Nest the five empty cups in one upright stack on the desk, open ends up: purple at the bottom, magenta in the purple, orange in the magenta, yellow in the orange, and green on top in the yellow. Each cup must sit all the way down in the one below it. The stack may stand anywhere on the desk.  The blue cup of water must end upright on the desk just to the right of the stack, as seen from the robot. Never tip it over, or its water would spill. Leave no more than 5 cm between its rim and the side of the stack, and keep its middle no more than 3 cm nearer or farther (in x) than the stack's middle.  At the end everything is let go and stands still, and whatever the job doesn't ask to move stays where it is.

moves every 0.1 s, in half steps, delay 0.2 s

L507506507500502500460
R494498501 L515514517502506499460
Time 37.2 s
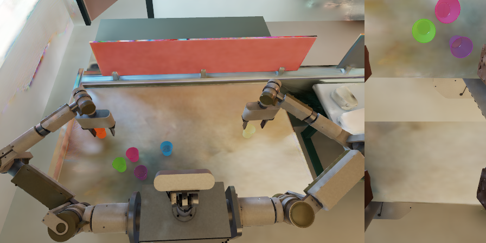C557 R586739395501600500600499508084 L402739383501600500600499504084

R493498500 L528530530506516499463
R497498499 L537544541508524498478
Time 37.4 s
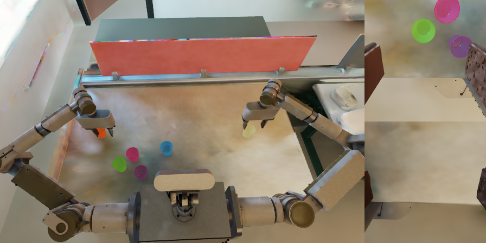C557 R586739395501600500600499508084 L404741385502600502600498500042

L543558539511536495491
R496498500 L550570535515548493500
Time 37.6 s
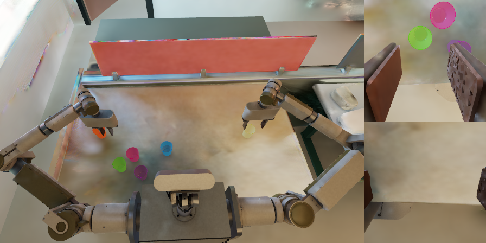C557 R586739395501600500600499508084 L407745388503600504600498493030

L548576525514554492500
L543576516514558489500
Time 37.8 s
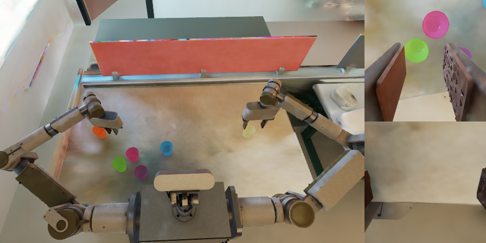C557 R586739395501600500600499508084 L412752393507599509596496474028

L538576505515558486500
L535576495512558485500
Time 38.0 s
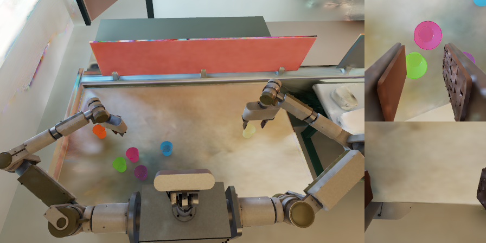C557 R586739395501600500600499508084 L417760395513598513588494452028

L530576484508558483500
L526574474507558481500
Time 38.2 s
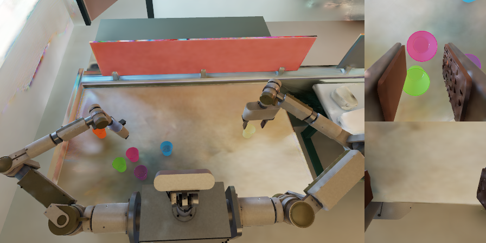C557 R586739395501600500600499508084 L421768394522597514574493433028

L522576463506556480500
L518576456503554482500
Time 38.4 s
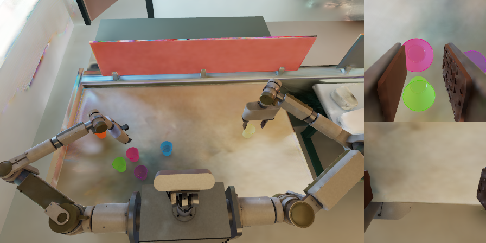C557 R586739395501600500600499508084 L424775392532594511555492417028

L514576449500552481500
L512574443498550482500
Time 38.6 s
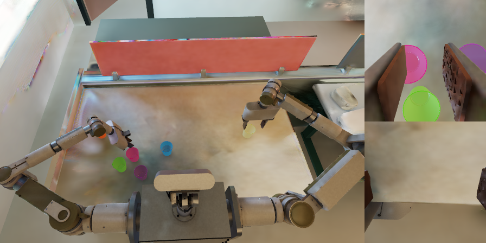C557 R586739395501600500600499508084 L427785386542591503530490405028

L506568445496536486500
L505562450495526489500
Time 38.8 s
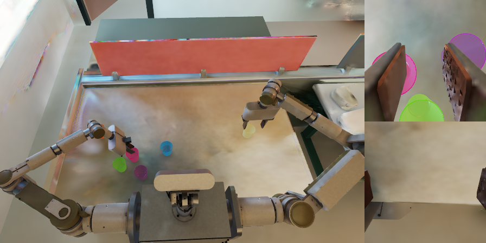C557 R586739395501600500600499508084 L428791381546589496514489402028

L502546468499516494500
L502530485499506498500
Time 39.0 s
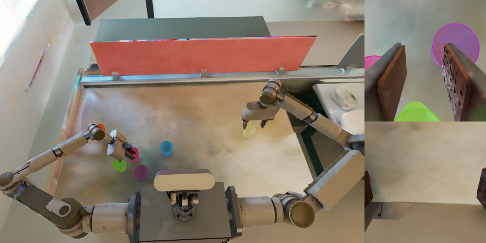C557 R586739395501600500600499508084 L428797376549586490503487401028

L502516492
L502506499
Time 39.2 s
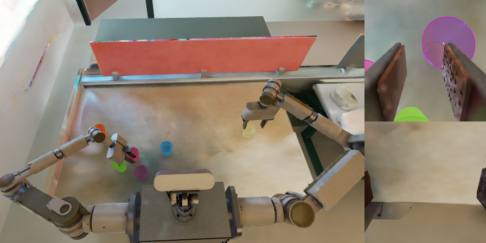C557 R586739395501600500600499508084 L428801373550586489501486401028

hold
hold
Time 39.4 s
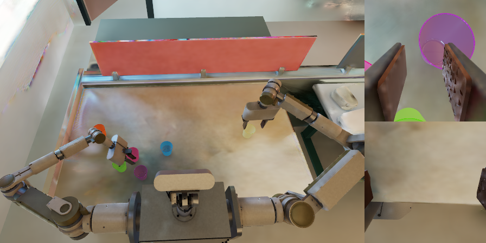C557 R586739395501600500600499508084 L428801373550586488501486401028

L508510502
L513522502
L523544500
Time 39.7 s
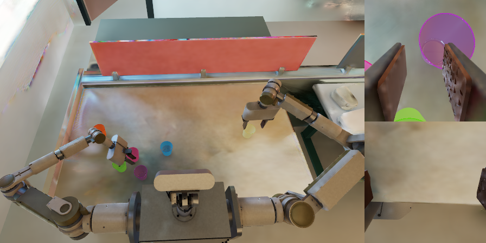C557 R586739395501600500600499508084 L428802373550586489501486401028

L533562501
L535560495
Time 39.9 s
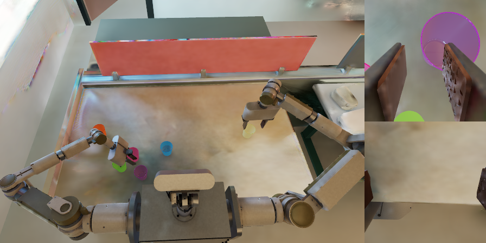C557 R586739395501600500600499508084 L430806374550586489501487401028

L531550493
L520534495
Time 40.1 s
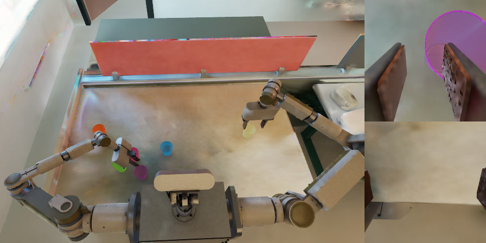C557 R586739395501600500600499508084 L434814373550586489501487401028

L513520494
L509512499499500498473
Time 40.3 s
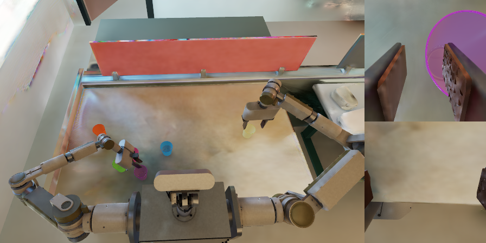C557 R586739395501600500600499508084 L436816373550586489501486401028

L504506500499500498473
L503502501500500500493
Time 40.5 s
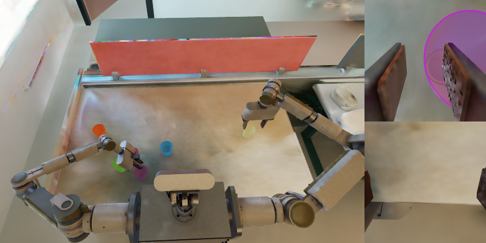C557 R586739395501600500600499508084 L436818373550586489501486401007

hold
hold
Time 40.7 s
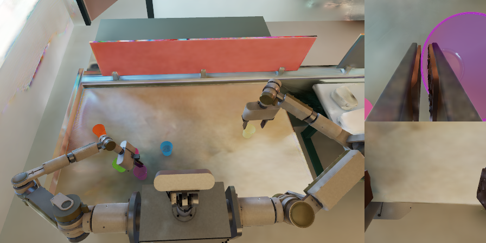C557 R586739395501600500600499508084 L437818373550586489501486401004

hold
hold
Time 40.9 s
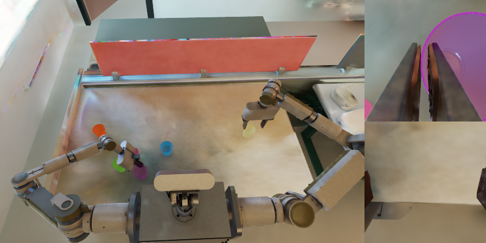C557 R586739395501600500600499508084 L437818373550586488501486401004

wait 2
L500490500
L499480503
L504474526500492500497
L509472549500486500497
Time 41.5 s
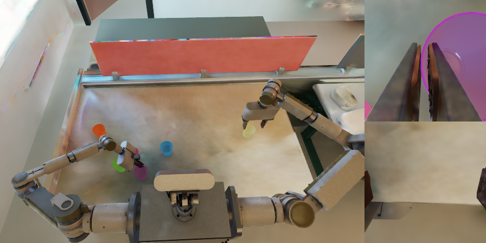C557 R586739395501600500600499508084 L437817373550586488500486401004

L509474576502472499497
L511476594502460499497
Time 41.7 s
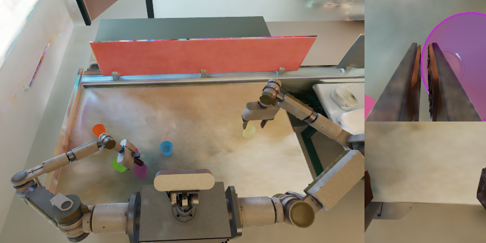C557 R586739395501600500600499508084 L438814377551586490506485401004

L510482597500456500497
L511484601501450502497
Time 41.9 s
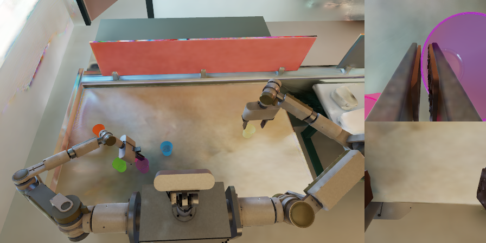C557 R586739395501600500600499508084 L439811387552585499521485403004

L512490591501460502497
L514496580500472500497
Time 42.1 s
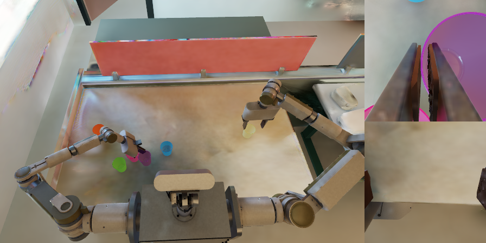C557 R586739395501600500600499508084 L440810398551586509540485410005

L513504555500484500497
L509512530502492499497
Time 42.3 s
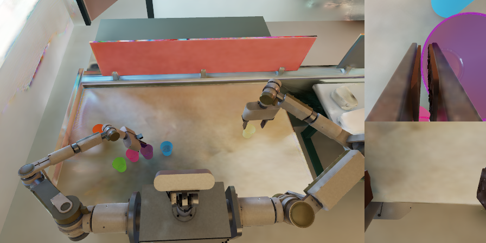C557 R586739395501600500600499508084 L441809407549586514550485415005

L504508514
L499502503
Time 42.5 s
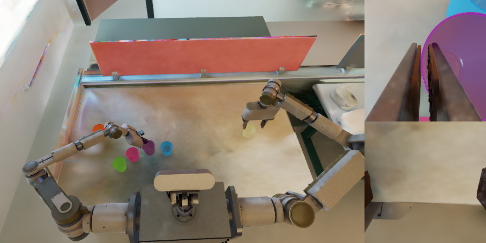C557 R586739395501600500600499508084 L442810411549585517553486416005

hold
hold
